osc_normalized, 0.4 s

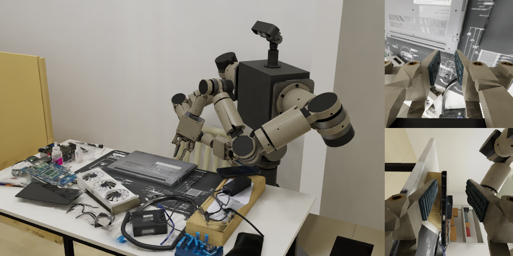R 167 91 74, -23 97 0, 0 0 100, 40. L 449 106 140, 22 -31 -93, -73 58 -36, 21. Camera 948 1613 831, -32 -88 -34, -94 34 0

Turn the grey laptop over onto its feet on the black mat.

[0.008, -0.030, 0.051, 0.004, -0.001, 0.022, -0.10, 0.000, 0.000, 0.000, 0.000, 0.000, 0.000, 0.47]
